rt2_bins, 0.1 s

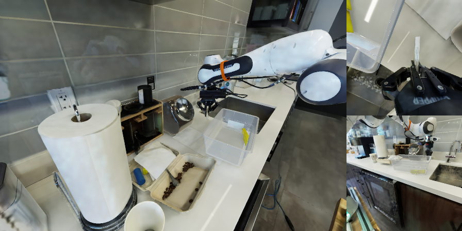R 747 -112 229, -3 -3 -100, 68 73 -5, 11. Camera 252 525 635, 70 -53 -47, -59 -80 2

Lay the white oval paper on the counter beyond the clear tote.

0 128 128 123 128 128 128 255
